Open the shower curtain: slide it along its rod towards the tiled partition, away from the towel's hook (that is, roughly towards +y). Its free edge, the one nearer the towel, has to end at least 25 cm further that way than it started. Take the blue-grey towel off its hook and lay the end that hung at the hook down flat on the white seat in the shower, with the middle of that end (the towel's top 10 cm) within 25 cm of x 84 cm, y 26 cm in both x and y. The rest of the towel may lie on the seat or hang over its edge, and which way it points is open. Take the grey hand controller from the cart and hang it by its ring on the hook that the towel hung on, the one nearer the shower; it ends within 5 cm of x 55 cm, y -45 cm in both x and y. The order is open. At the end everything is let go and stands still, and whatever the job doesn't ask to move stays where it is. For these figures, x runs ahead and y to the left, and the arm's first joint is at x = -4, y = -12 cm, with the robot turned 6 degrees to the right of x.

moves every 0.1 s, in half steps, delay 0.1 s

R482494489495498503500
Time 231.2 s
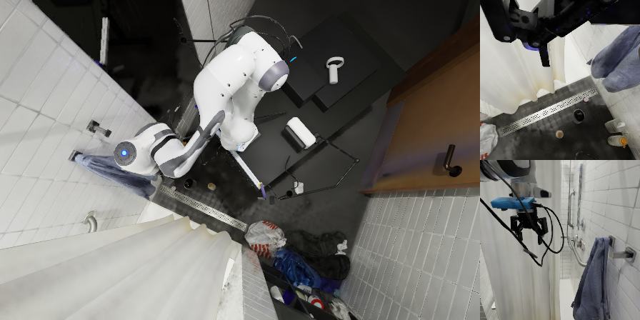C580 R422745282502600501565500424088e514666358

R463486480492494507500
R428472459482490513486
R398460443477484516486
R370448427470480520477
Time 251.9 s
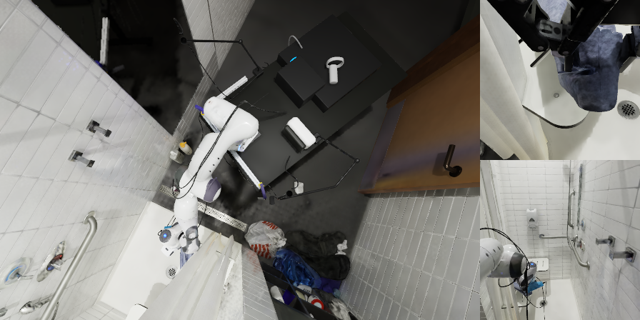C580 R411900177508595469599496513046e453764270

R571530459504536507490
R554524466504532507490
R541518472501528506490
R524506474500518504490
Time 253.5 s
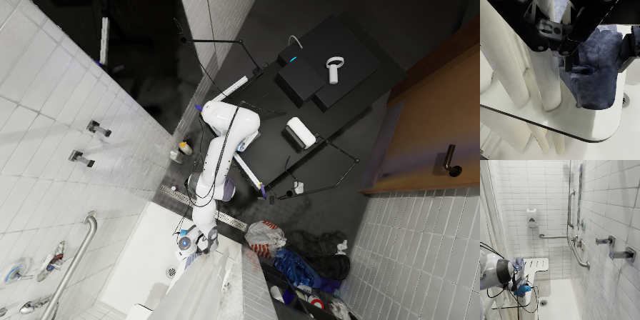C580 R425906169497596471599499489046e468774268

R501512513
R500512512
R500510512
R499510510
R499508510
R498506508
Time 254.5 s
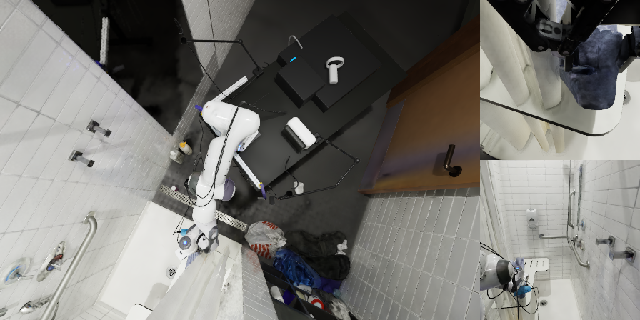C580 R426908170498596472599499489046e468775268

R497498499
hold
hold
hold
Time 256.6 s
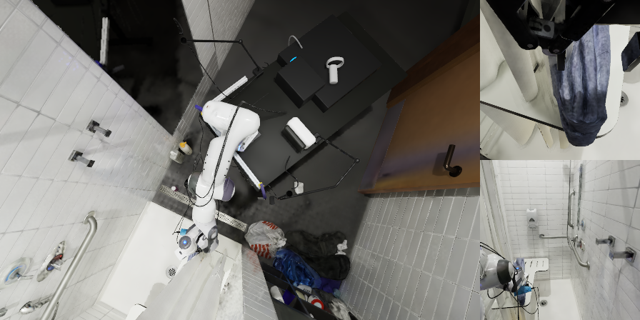C580 R424906170496596471599500489061e467773268

R453424566501482497500
R451406584502482496500
R456394595502482496500
R467384611503488498500
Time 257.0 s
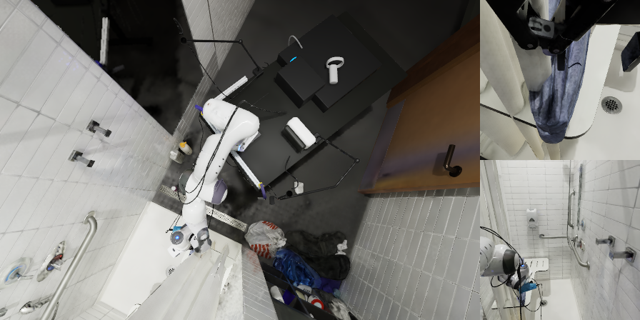C580 R415897175497595468600501494061e458759267

R477378624503492498500
R486374635505498497500
R489370645505500497500
R488370648505502497500
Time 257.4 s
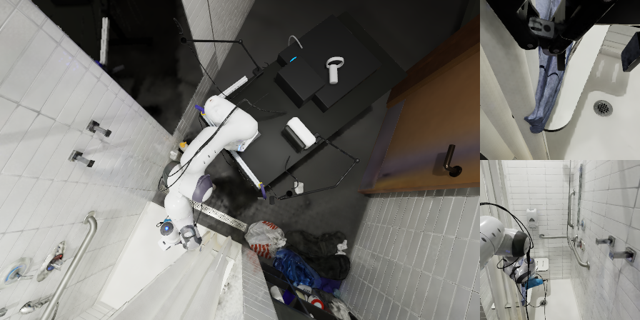C580 R407881187498594466600501496061e446737271

R488370648503502498500
R490386635503502498500
R495400623503502498500
R499424602
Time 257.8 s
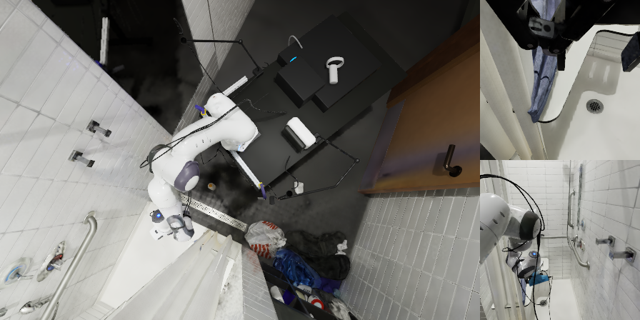C580 R402863203498594465600500493061e438717282

R502442584504502500500
R506466559
R508484542
R507496528
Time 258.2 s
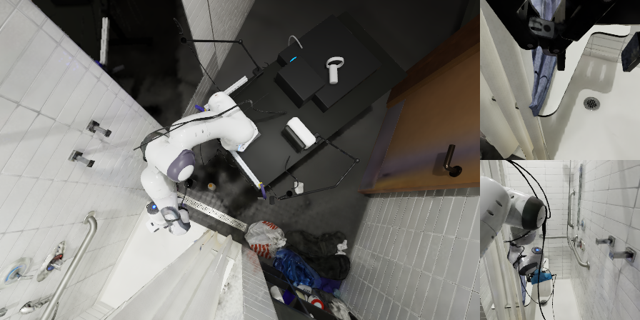C580 R401854212498594465600499492061e436707290

R506502522
R502504520
R499504519
R498502517
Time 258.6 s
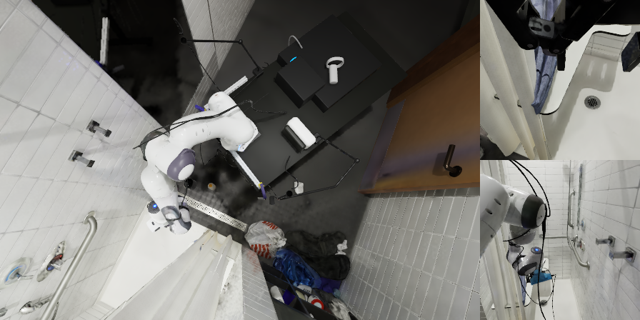C580 R402853213498594466600499493061e436705290

R496500514
R495498507
R498498504
hold
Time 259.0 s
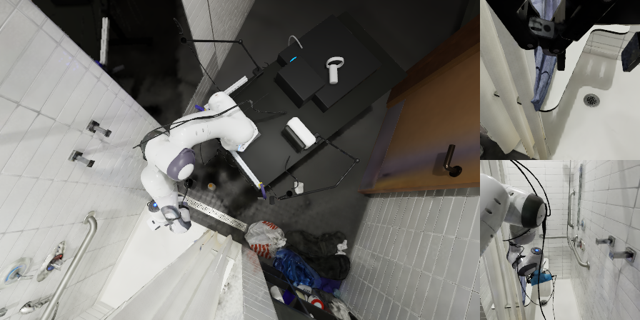C580 R402853215498594466600499492061e436705290

hold
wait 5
R510480501503498501500
R518460503505498501500
R537418509512496500500
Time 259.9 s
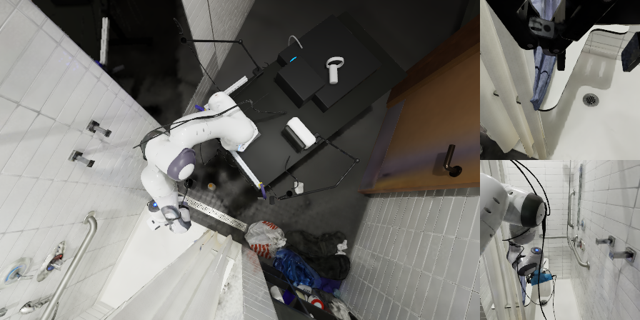C580 R402853215497594467600500493061e438703290

R554382513515494498500
R571340519519494496500
R584312525521494497500
R591300538524492498500
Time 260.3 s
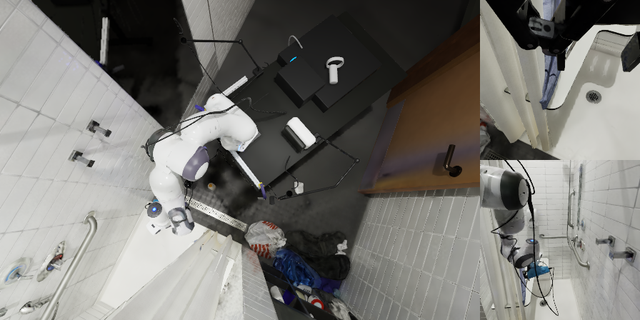C580 R408838215498596473600501498061e452691290

R594298547525492499500
R594304554525492499500
R591310558528492500500
R590316552526492501500
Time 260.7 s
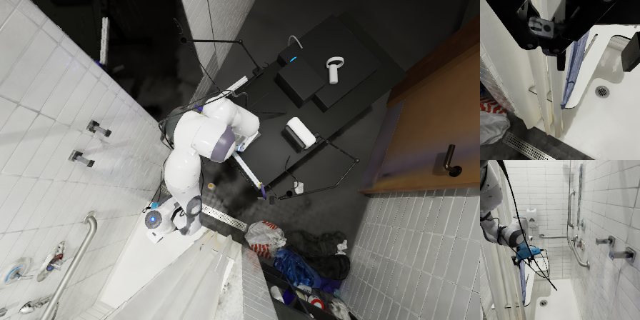C580 R421807217500599484600501505061e472671302

R589318546525490504500
R592322535524488505500
R591326526523484508500
R594330511521482509500
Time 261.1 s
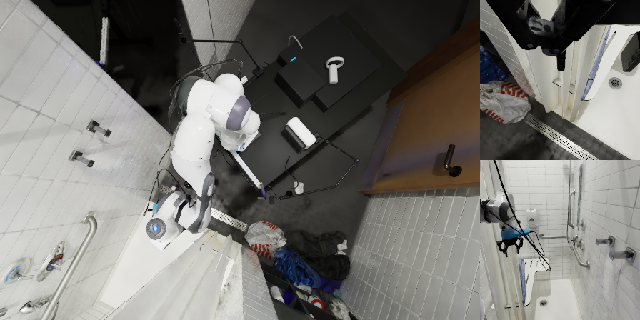C580 R437779221503600495599498513061e483662322

R595334496520480511500
R600342481519476512500
R601348472517474513500
R606358460514472513500
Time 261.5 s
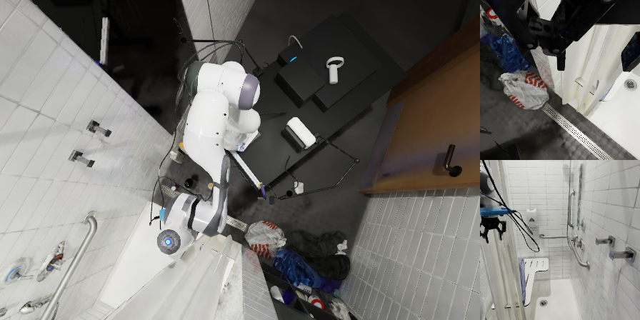C580 R457753222503600502596497527061e488660333

R610364450512470514500
R613374439510468513500
R619380429510464513500
R623392422507462512500
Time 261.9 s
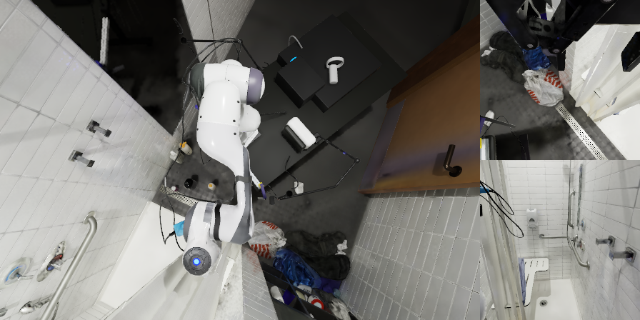C580 R476734218501600505590497543061e491660334

R627402413506458510500
R634412416506456510500
R640416422506456510500
R647424434503456510500
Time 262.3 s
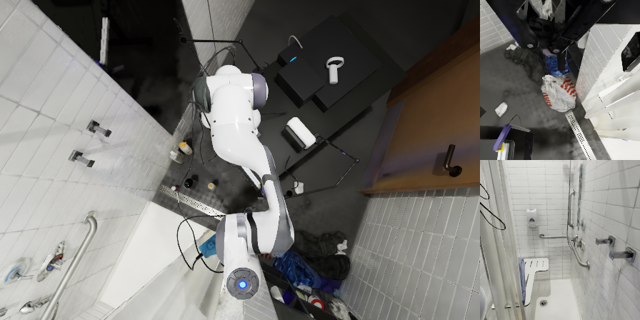C580 R505716211498600505576498565061e494661326

R654430443503456510500
R659440459502456508500
R662446469502456508500
R664458484500458507500
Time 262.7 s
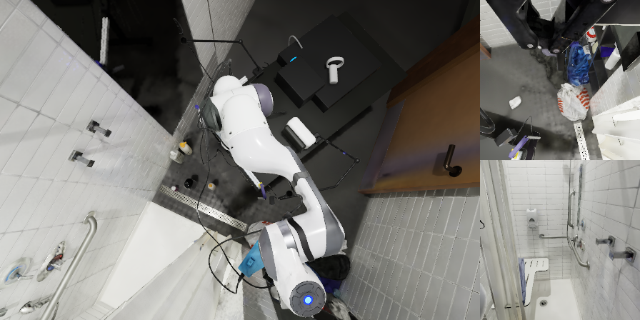C580 R533705209496600505557498582061e499664316

R664466493500460507500
R665478506499462505500
R666486515498464504500
R664496528499466503500
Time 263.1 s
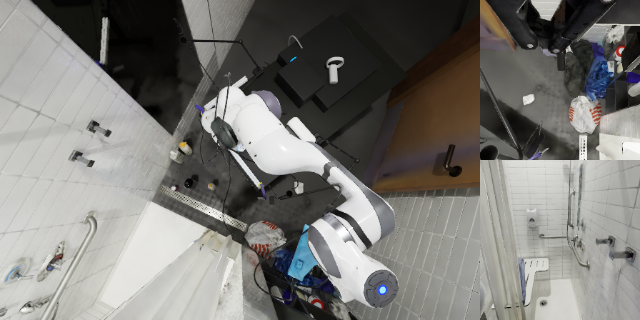C580 R562699216494600504535498593061e506667308

R662502536499468503500
R659510547498468501500
R656516553497470499500
R648522565498472497500
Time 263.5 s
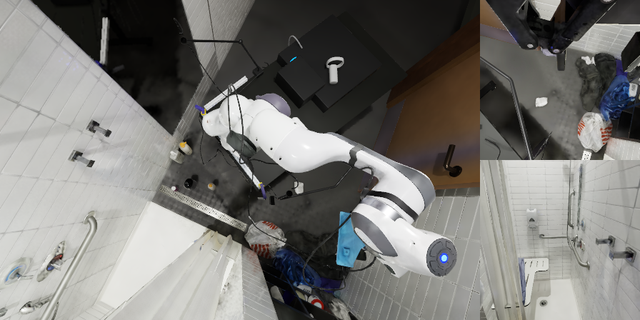C580 R590699229493600503513498599061e516671305

R644524574500472496500
R639530581499472494500
R638534587498472489500
R629540596498474489500
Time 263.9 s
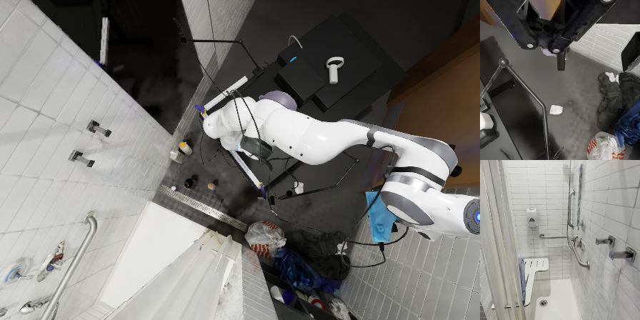C580 R613703248495600504491495600061e523673307

R621548606500474488500
R611554616502474487500
R605558626504472486500
R591562634504474484500
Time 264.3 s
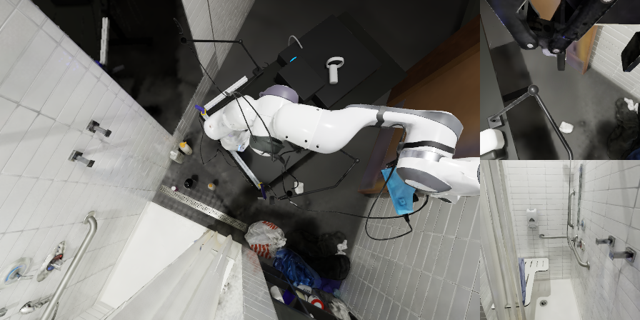C580 R633709270501600506472495596061e527674311

R580562639504472484500
R568562641503472485500
R560562643503472485500
R557564647504472484500
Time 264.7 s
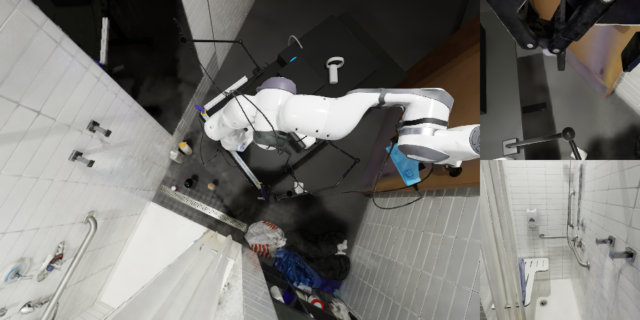C580 R646716293506599511457493590061e527672316

R558566649503472482500
R554568649503472482500
R550570651506470483500
R544572652506468483500
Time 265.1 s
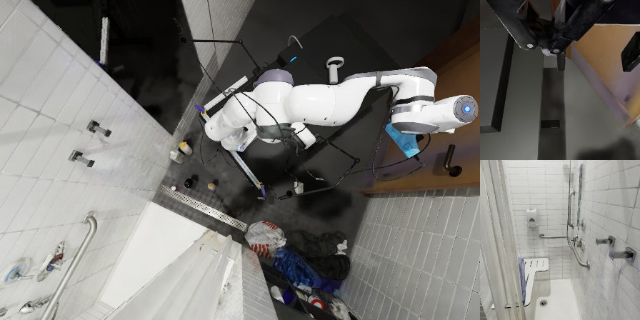C580 R656727325513598517440494580061e527671321

R540572653506466483500
R532576655507464484500
R526580658508462486500
R515584653509460488500
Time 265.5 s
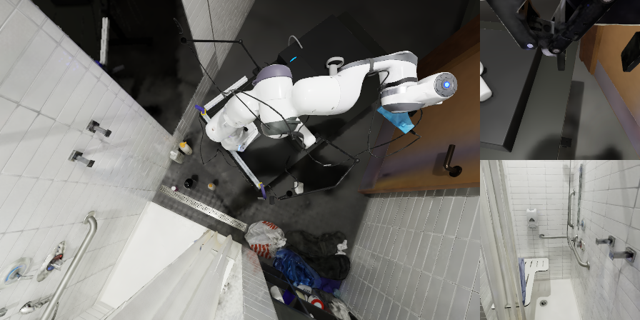C580 R660738353515596522425497566061e529671325

R504586648509458488500
R485588638506456490500
R468588632504454491500
R448588622502454492500
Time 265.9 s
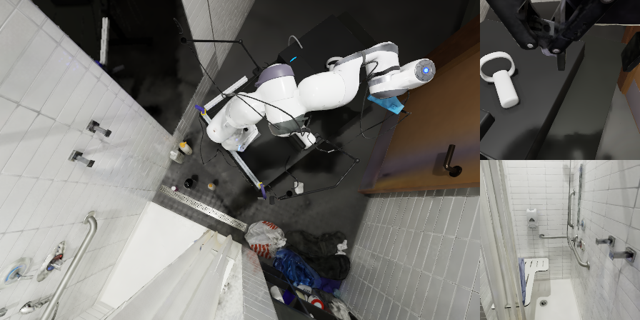C580 R656752379512595530411496546061e533673327

R436588618500454493500
R432584606499456491500
R433580601499458491500
R446566582500464493500
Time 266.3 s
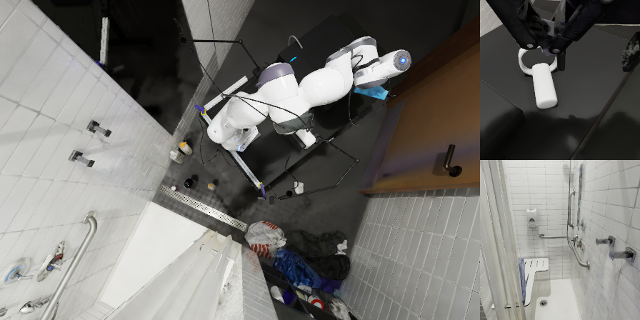C580 R643766400504594533403496523061e535674328

R461554569500470493500
R478538550500476493500
R491528540500482493500
R506514522502490492500
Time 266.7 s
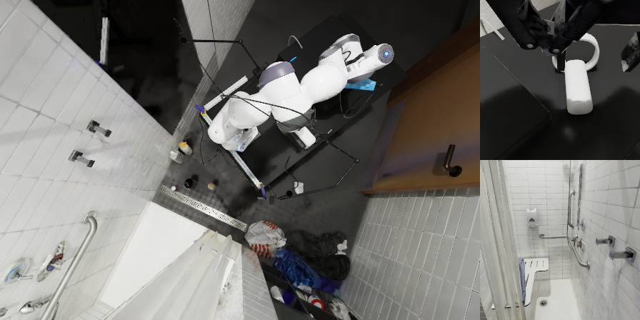C580 R633775412499595533400496507061e537675330

R517504509503494494500
R522498499503498494500
R526496497501500495500
R526494497501500495500
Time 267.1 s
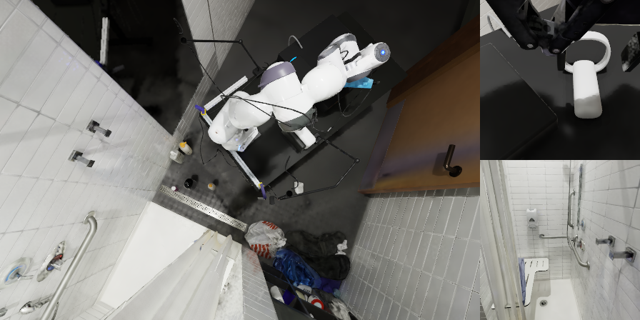C580 R631777414498594533400497503061e538675330

R526494497501500495500
R524492498
R518492499
R512494500
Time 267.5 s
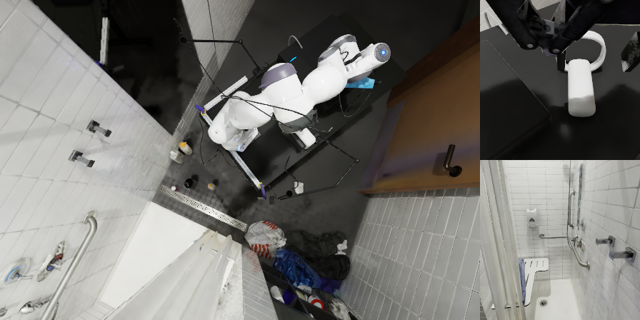C580 R632777414500595532400499502061e538676330

R504496502
R499498503
R497498502
hold
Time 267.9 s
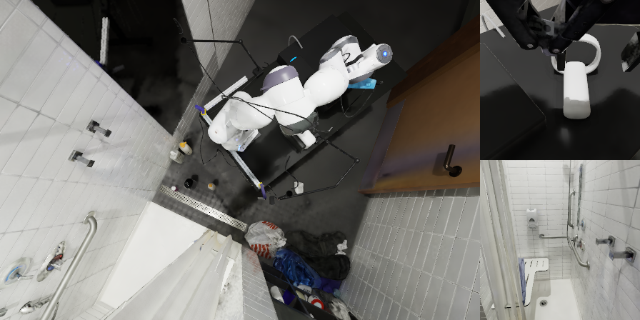C580 R634776414500594534400499503061e540677328

hold
hold
hold
hold
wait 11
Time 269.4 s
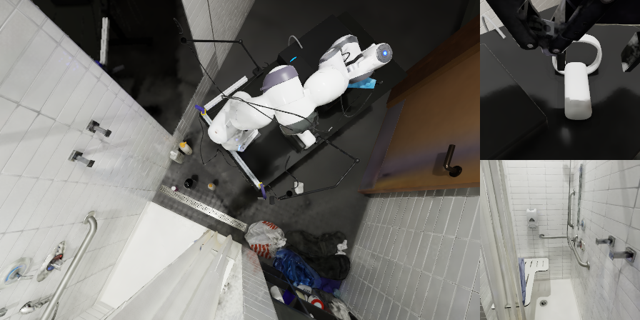C580 R634776414500594534400499503061e540677328

hold
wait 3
R500520507
R497538515
R498568529
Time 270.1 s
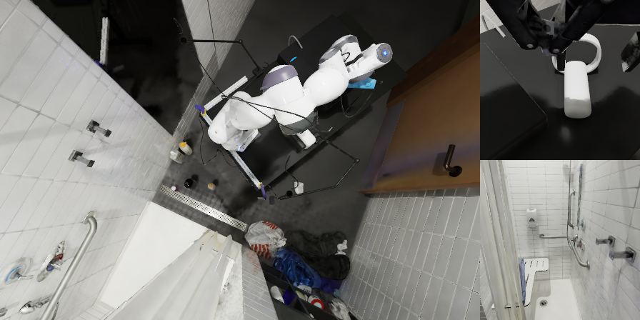C580 R634777413500594533400499503061e540677329

R498592545
R501600555505502497500
R502602556506502499500
R505594553506502499500
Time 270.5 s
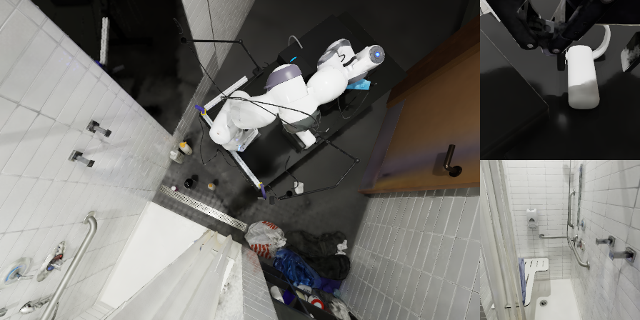C580 R633787416500595530400499504061e544680331

R506586547507502500500
R510578545509502499500
R512576544508500498500
R513566543506500499500
